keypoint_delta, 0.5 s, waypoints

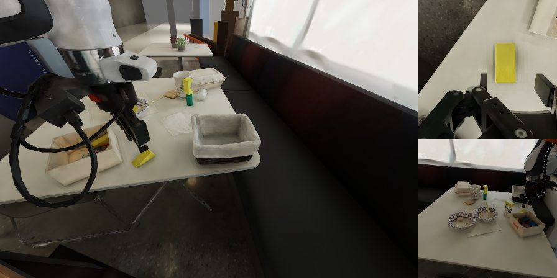R -185 261 251, 0 100 -3, -75 2 66, 60. Camera 329, 2 69 72, 100 -3 0

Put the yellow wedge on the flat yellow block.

R502552499504501503496498508
